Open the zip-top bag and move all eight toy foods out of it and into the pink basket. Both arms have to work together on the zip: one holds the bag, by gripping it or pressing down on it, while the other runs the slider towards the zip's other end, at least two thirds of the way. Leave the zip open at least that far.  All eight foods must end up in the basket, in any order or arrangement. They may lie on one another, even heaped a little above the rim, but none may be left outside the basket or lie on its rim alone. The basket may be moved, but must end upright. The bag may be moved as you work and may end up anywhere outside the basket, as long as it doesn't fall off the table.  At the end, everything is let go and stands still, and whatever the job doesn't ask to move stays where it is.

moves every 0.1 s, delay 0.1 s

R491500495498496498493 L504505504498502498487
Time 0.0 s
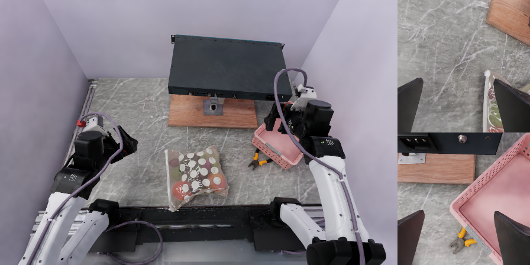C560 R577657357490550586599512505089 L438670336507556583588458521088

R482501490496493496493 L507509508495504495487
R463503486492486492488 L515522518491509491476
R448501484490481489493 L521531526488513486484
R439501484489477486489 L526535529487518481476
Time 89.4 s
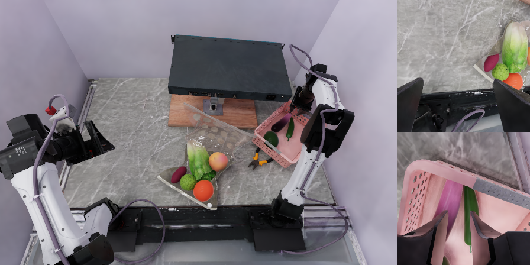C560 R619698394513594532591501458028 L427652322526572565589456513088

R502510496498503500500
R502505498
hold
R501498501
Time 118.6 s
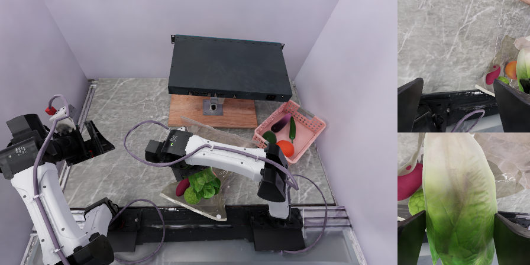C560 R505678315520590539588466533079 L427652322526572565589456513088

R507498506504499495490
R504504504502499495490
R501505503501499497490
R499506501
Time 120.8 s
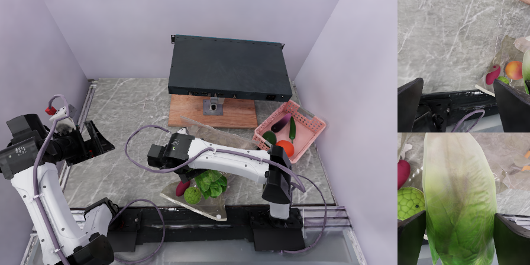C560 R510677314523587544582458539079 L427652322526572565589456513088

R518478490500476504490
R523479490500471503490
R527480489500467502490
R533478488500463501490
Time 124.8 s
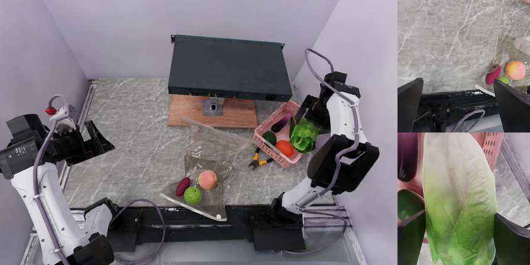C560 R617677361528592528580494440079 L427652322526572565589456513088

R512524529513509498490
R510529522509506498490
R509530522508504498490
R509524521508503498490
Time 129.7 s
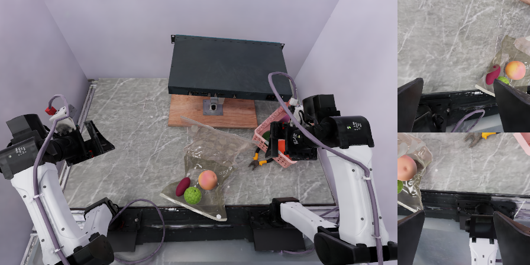C560 R569653317484592535599517501088 L427652322526572565589456513088

R471514475498502498500
R474514479500503498495
R473514482502504498495
R471515485504504499500
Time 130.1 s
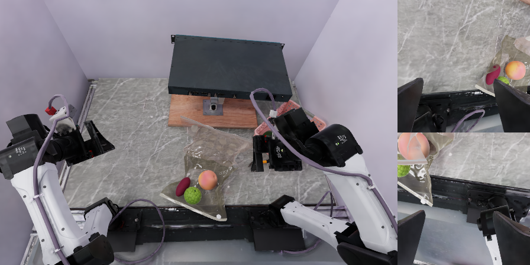C560 R556656306480593531598517512085 L427652322526572565589456513088

R468515488506505500500
R462518488507505501500
R455521488508506502500
R445528488508507505500
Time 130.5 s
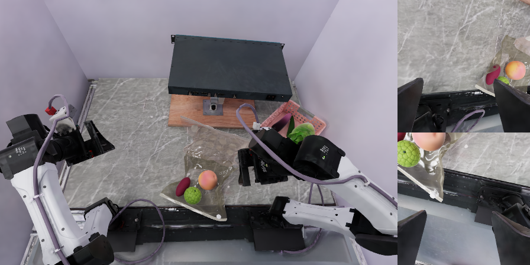C560 R545659298477592532596517520083 L427652322526572565589456513088

R436535489509508507500
R431542492509511510500
R429544494509512513500
R434547500508515515500
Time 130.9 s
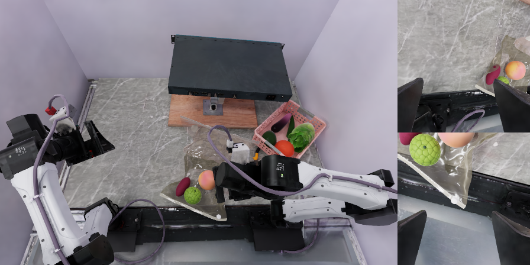C560 R527670291476591535596517522083 L427652322526572565589456513088

R439546504508516516500
R450544509507516515500
R460541511507514514500
R472532513506511512500
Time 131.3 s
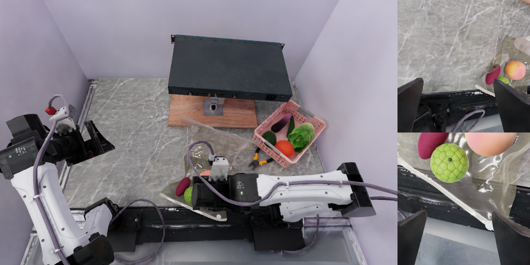C560 R510686290473587541596524512083 L427652322526572565589456513088

R481524512506508509500
R489514510505505507500
R495508509505504504500
R501505508505503502500
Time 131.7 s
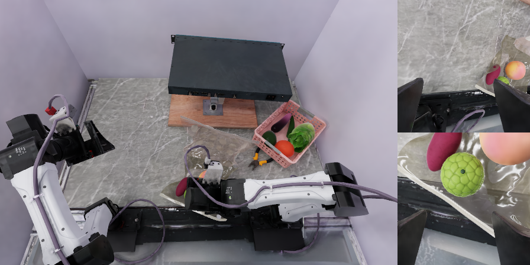C560 R504692291469584544595532506083 L427652322526572565589456513088

R503505508505503500500
R505506508505502499500
R506506507505502499500
R507506506504502498500
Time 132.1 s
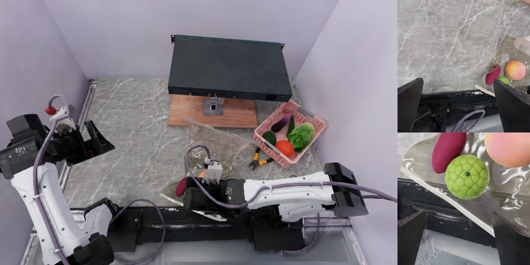C560 R503692292467583545594534505083 L427652322526572565589456513088

R505503504503501499500
R502500502
hold
hold
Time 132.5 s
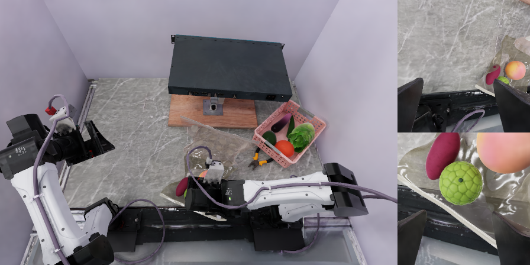C560 R504694293469582549594533505083 L427652322526572565589456513088

hold
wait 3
R498504501499498500500
R496509503499496500500
R493516505499494500500
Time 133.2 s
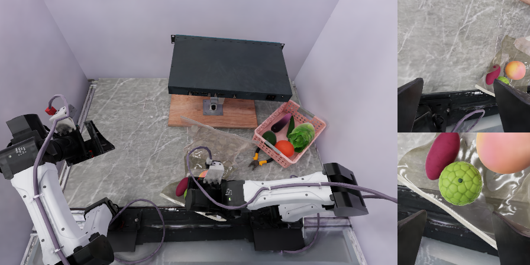C560 R504694293469582549594533505083 L427652322526572565589456513088

R490521506499491500500
R487524509498492500500
R485525509498493500500
R483525509498495500500
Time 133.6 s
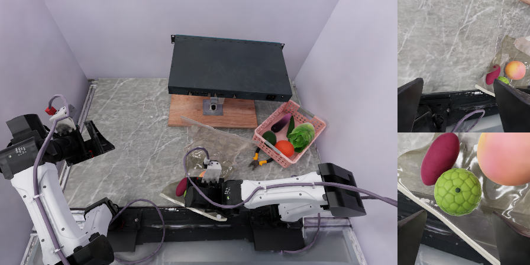C560 R503700296467581548594532510083 L427652322526572565589456513088

R483524509498496501500
R485521508497496501500
R487519508497497501500
R489512505497497501500
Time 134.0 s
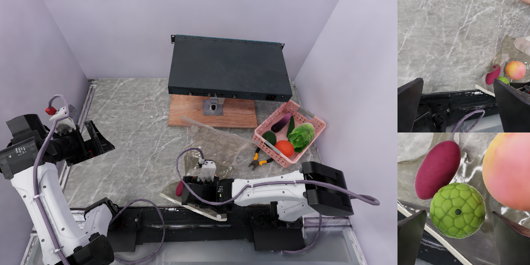C560 R500706299466581547594532512083 L427652322526572565589456513088

R492508502498497501500
R495505499498498500460
R497504499498498500460
R498504499497498499460
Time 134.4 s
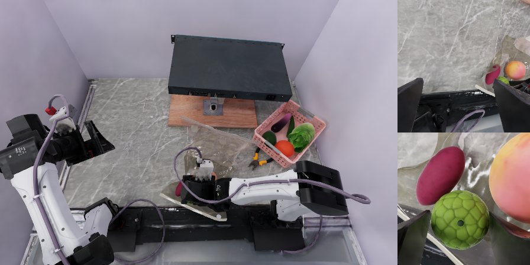C560 R498708300465581547593533513069 L427652322526572565589456513088

R498504499497498499460
R498504499498499499460
R498503499498499500460
R500493498
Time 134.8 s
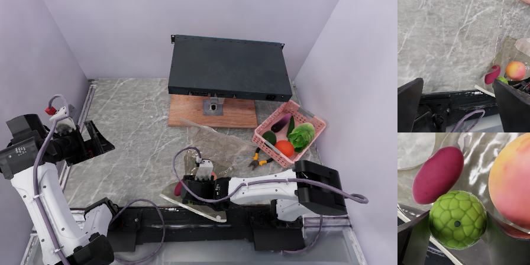C560 R498709300465582546593533514065 L427652322526572565589456513088

R500483497
R501472496
R502461496
R502452496
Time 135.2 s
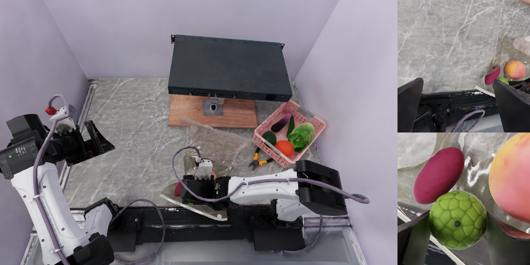C560 R498707299465583544594532514065 L427652322526572565589456513088

R503448496
R505455496
R507464496
R508477497
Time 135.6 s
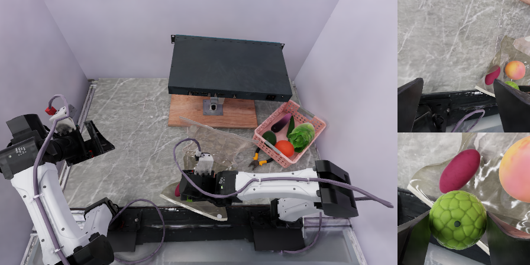C560 R497694299463582544593534514065 L427652322526572565589456513088

R507485497
R504488497
R502487498
R499486498
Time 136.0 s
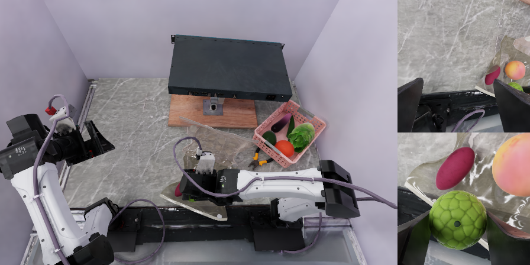C560 R499693299467583544594530514065 L427652322526572565589456513088

R498487498501501503490
R498491499
R499497501
R501501502
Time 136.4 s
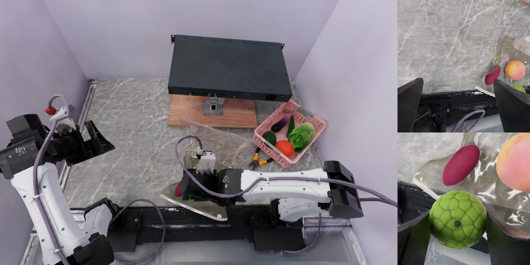C560 R499689298464582544593533514065 L427652322526572565589456513088

R501501503
R500501503
R500501502
R500501502
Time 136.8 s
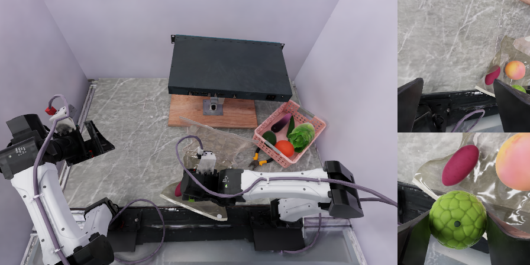C560 R499689298464582544593533514065 L427652322526572565589456513088

hold
hold
hold
hold
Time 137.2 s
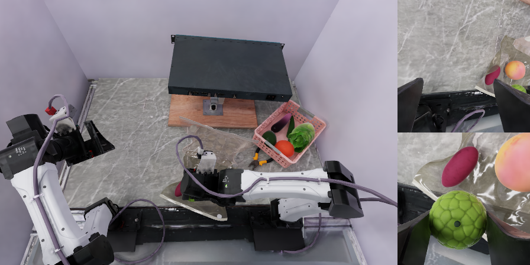C560 R499689298465582545593533513065 L427652322526572565589456513088

R503492500
R505482500499500498490
R516466500498501496490
R526452501498502495490
R546447501496503493490
R563448503494505490490
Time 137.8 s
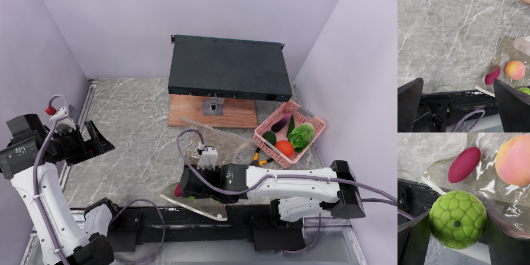C560 R500681298465582545594532513065 L427652322526572565589456513088

R578456506492507488490
R585464505490507487490
R589476505488506487490
R589482505487504489490
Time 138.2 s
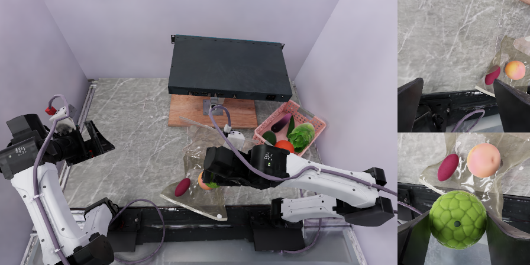C560 R519661304472584546595530502065 L427652322526572565589456513088

R580489504487502492490
R568493501487499494490
R553498498488495497490
R542500498489493499490
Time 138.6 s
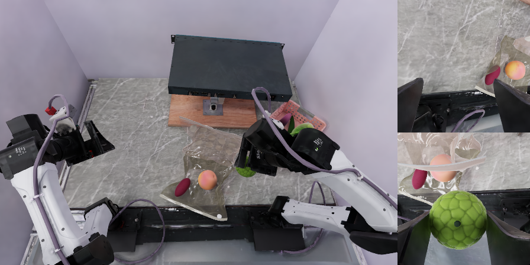C560 R544655310483589543596525486065 L427652322526572565589456513088

R534501499490491502490
R529501500492490504490
R525500502493490506490
R523500504494489507490
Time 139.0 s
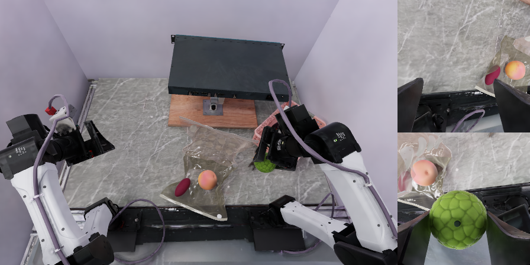C560 R558655313486592537595523479065 L427652322526572565589456513088

R523500508496489508490
R524501512497489509490
R530504520498489510490
R535506527499488511490
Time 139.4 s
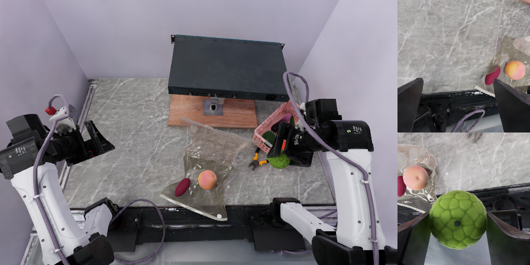C560 R570655317484593534594525475065 L427652322526572565589456513088

R541510537501487511490
R544512545504485511490
R542515554507484510490
R542515561511483508490
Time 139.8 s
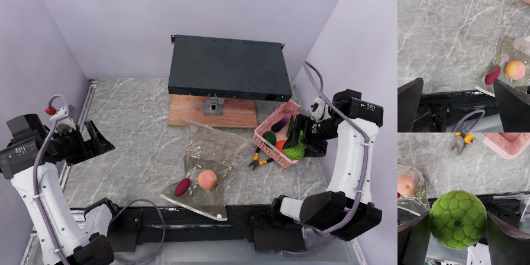C560 R587660327477594527592530475065 L427652322526572565589456513088

R537518568512482506490
R535521572512482505490
R528524575511480504490
R523525577511479504490
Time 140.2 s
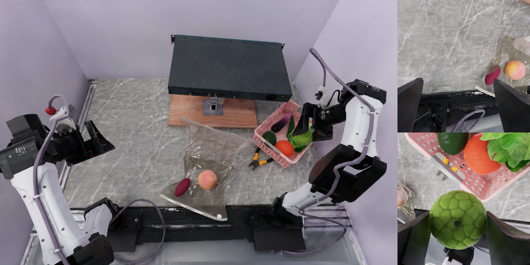C560 R599666343472592526593533486065 L427652322526572565589456513088

R513526574510478504490
R503526571510477504490
R491527556508478505490
R484528544507481505490
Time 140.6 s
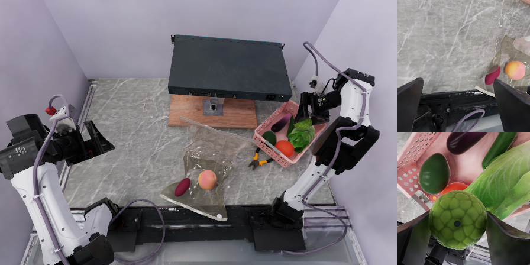C560 R610678368468591525595531506065 L427652322526572565589456513088

R483531526505488506490
R484533516505493506490
R485536511504496507490
R484540508503497507490
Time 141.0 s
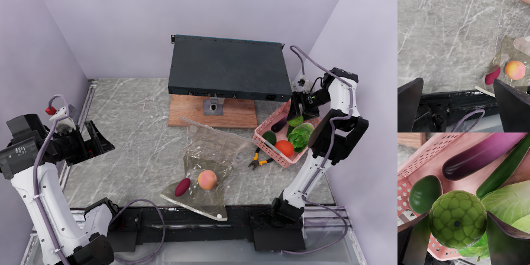C560 R608686376467591524594530517065 L427652322526572565589456513088

R484533510504497507490
R484529510504497507490
R486520507503498507490
R487514504502498507490
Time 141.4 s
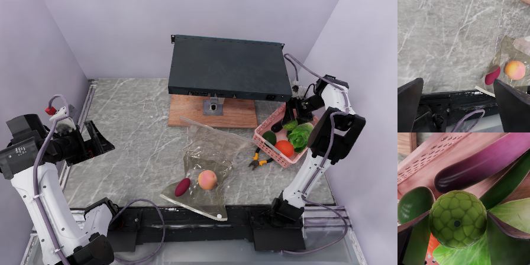C560 R607695377466591524594530519065 L427652322526572565589456513088

R487508503502498507514
R487506501501498507514
R486507499500498508513
R486506498500498508500
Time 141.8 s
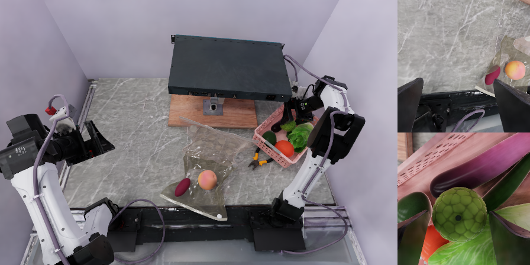C560 R607697378467591526594529520076 L427652322526572565589456513088

R486506498499498508500
R490504499500499506500
R493502500500499504500
R497500500
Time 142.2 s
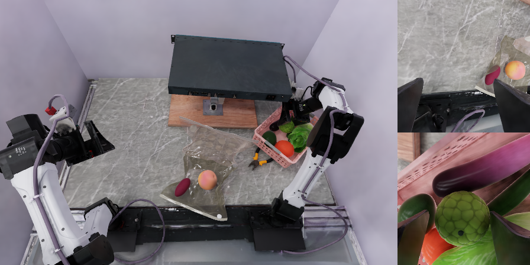C560 R604699378461589525592534520077 L427652322526572565589456513088

hold
hold
hold
hold
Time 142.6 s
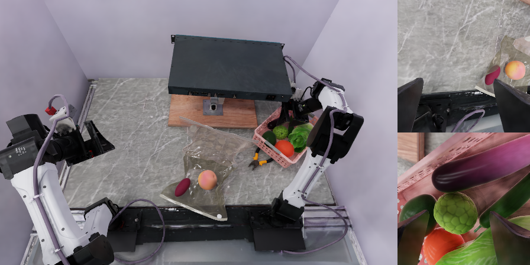C560 R603699378460588525591536520077 L427652322526572565589456513088

hold
hold
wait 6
R503489499
R504479498
